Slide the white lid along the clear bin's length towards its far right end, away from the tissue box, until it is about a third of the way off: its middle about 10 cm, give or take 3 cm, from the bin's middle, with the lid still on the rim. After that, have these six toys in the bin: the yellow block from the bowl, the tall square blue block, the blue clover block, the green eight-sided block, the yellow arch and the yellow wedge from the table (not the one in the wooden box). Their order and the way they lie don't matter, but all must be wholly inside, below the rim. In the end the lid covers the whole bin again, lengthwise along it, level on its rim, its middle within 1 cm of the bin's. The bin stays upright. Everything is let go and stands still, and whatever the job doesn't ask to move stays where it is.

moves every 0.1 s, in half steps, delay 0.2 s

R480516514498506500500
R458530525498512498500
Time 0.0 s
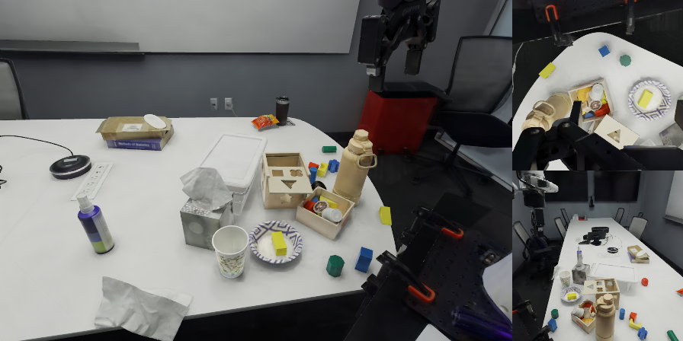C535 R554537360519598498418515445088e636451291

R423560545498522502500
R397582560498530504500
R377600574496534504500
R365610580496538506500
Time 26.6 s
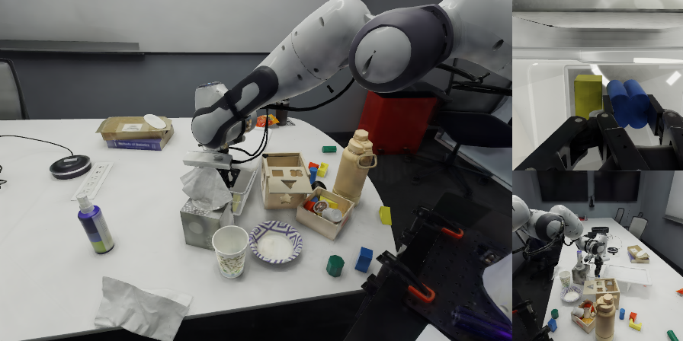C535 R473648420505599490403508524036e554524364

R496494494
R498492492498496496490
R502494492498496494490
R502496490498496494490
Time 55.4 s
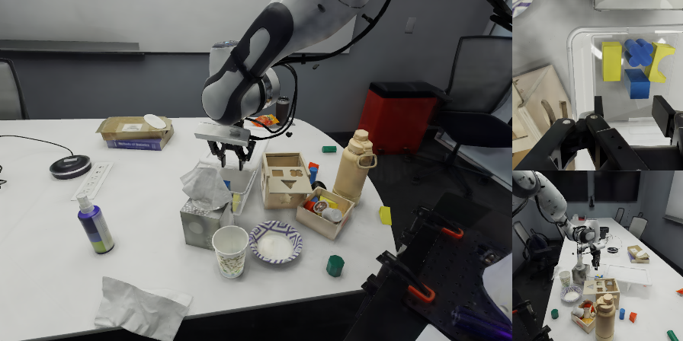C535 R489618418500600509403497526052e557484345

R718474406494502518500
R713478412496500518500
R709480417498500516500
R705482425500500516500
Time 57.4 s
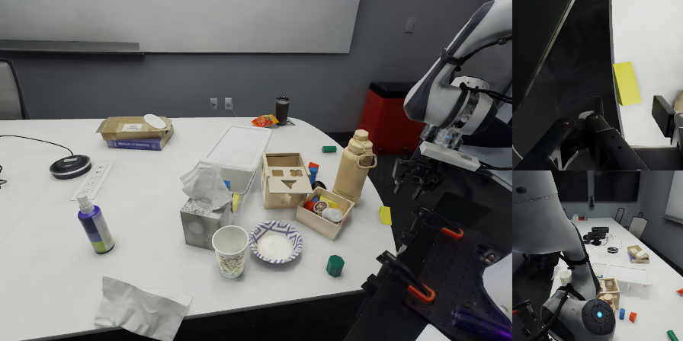C535 R615635412480596481405486528052e625470371

R472526514500488492500
R488520504500494494500
R500512502
R508504506
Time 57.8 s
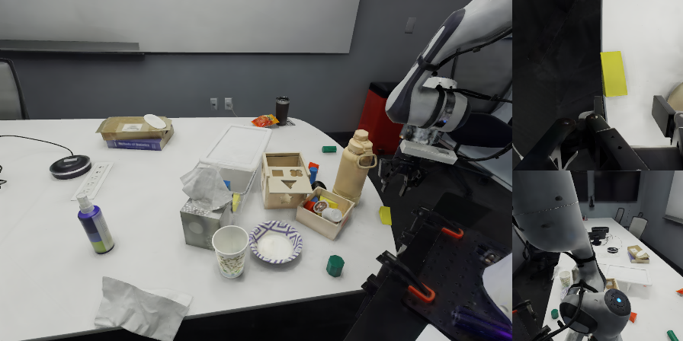C535 R609638414485596478403490523052e620473375

R508500508
R506498508
R502498506
hold
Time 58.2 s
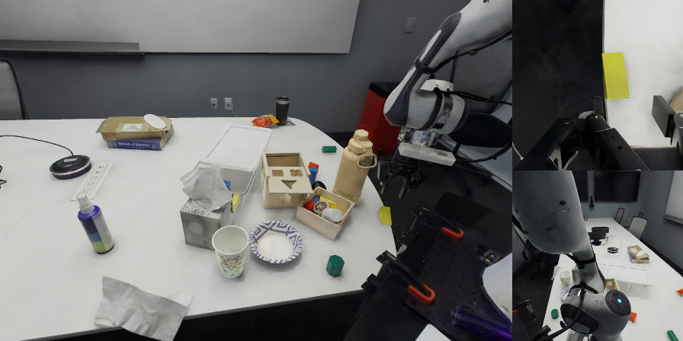C535 R610638415486597478403491523052e619474375

hold
hold
hold
R498500496
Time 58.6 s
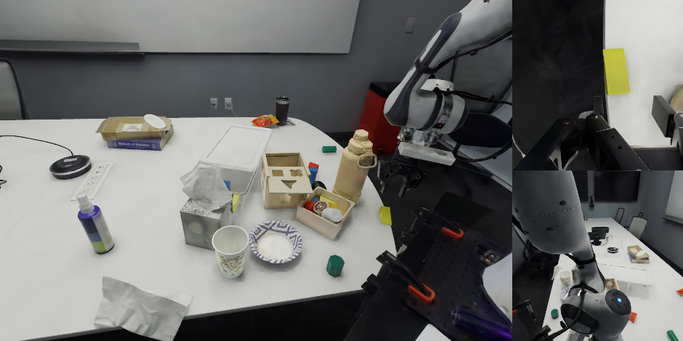C535 R610638416486597479403491523052e619474375

R500500496
R500500496
R500500496
R500500496
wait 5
R498522494500496500500
R496548490502494500500
R494568484
R490582482
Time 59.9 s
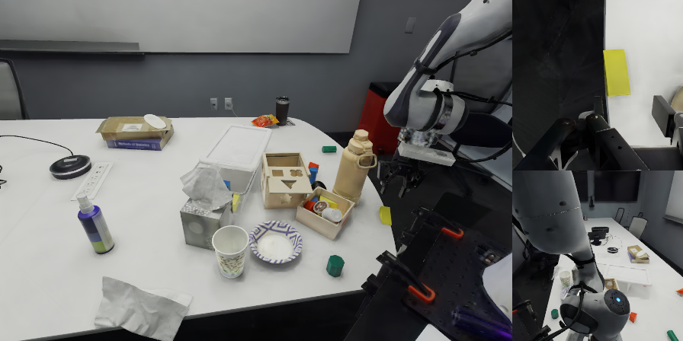C535 R610640415487597480403492523052e619475377

R492578482
R494568488
R496552498
R496540504
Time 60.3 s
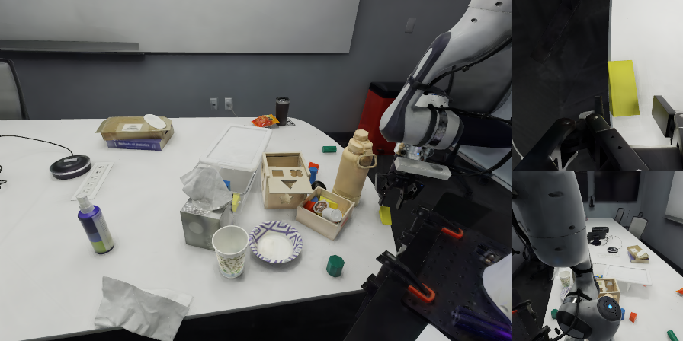C535 R609650410488597480403493522052e619481381

R496526510
R498516512
R498510514
R500508512
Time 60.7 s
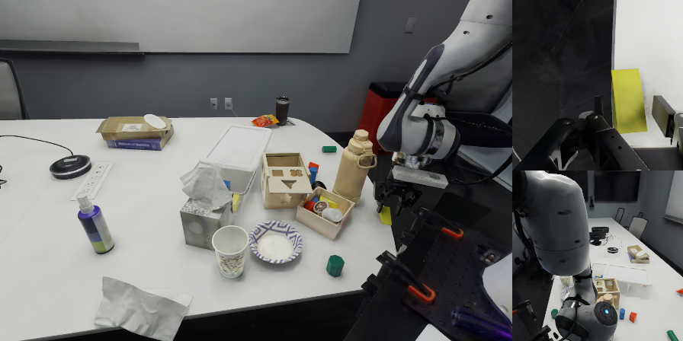C535 R609653409489597480403493521052e619484383

R500508512
R500508510
R500508508
R500508506
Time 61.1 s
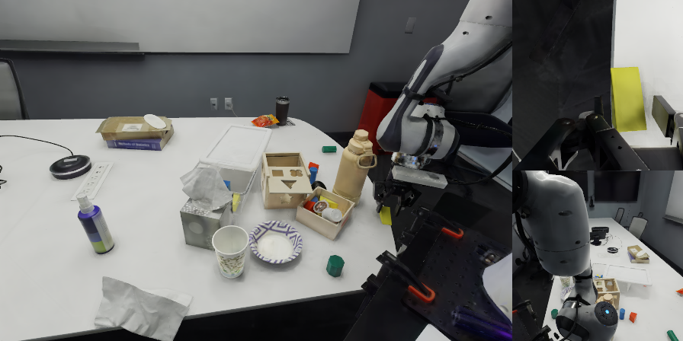C535 R609654410488597480402493520052e619485384

R498506502
hold
hold
R498496498
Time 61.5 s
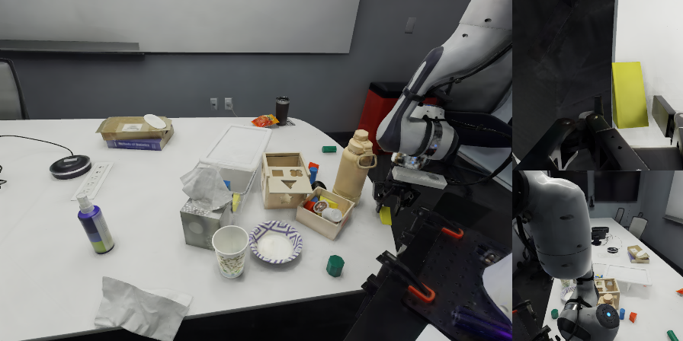C535 R609655411487597480402491520052e620486384

R498496498
R500496498
R500496498
R500496498
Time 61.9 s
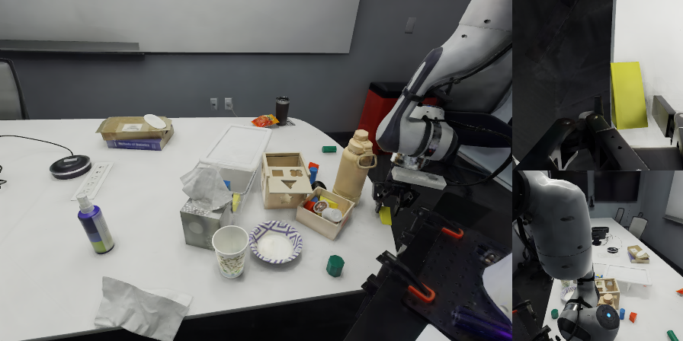C535 R609655411487597480402491520052e620486384

R500496498
R500496500
R500496500
R500496500
R500496500
R500496500
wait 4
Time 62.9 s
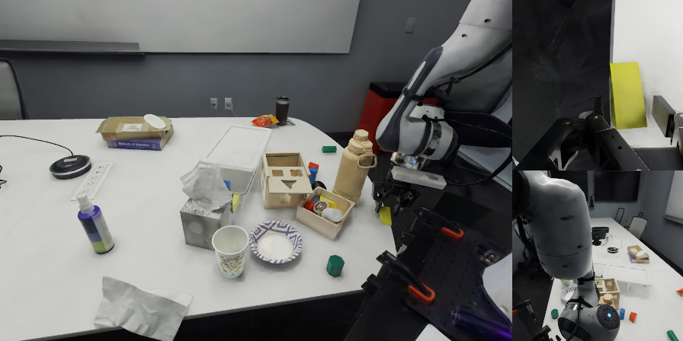C535 R609655411487597480403491520052e620486384

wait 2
R502500496498500498460
R502498496498500498460
R502498498500500498460
R502498500500500498461
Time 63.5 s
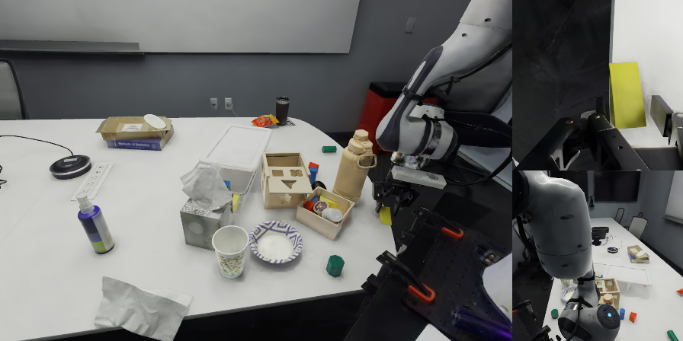C535 R609655411487597479402491520039e620486384

R504476496502500502470
R504454490502498504471
R498436470510490512471
R493424452516482518490
